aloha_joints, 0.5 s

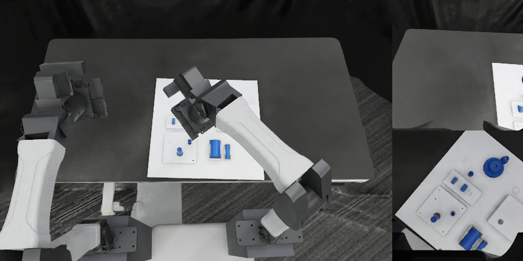R joints 36 95 90 -64 1 0, 276 -55 174, 30 20 -93, 57 -82 1, 50. L joints 0 73 72 -41 0 -1, 339 249 225, 74 0 -67, 1 -100 1, 74. Camera -39 -22 909, 39 -2 -92, -5 -100 1
[-0.002, 1.271, 1.250, -0.714, -0.005, -0.015, 0.99, 0.629, 1.657, 1.575, -1.121, 0.015, 0.008, 0.68]

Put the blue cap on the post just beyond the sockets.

[-0.002, 1.271, 1.250, -0.714, -0.005, -0.015, 0.99, 0.629, 1.647, 1.574, -1.121, 0.012, 0.010, 0.67]
